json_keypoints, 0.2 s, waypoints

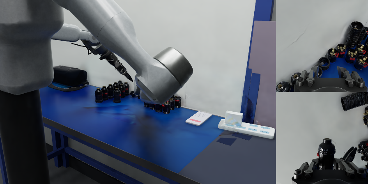R 553 -86 206, 76 64 7, -13 25 -96, 35. L 638 29 115, 49 -44 -76, -67 -74 0, 48. Camera -461 -743 475, 79 52 -31, 55 -83 0
{"right": {"points": [461.8, -163.4, 197.9, 556.8, -93.1, 232.2, 549.8, -79.3, 179.8]}, "left": {"points": [579.8, 81.7, 206.1, 615.3, 4.2, 115.1, 660.7, 54.4, 115.3]}}

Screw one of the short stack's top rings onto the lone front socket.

{"right": {"points": [466.7, -168.5, 192.7, 562.2, -98.8, 221.3, 553.1, -83.1, 185.1]}, "left": {"points": [603.5, 72.9, 168.3, 640.4, -3.3, 76.7, 684.4, 48.8, 76.5]}}
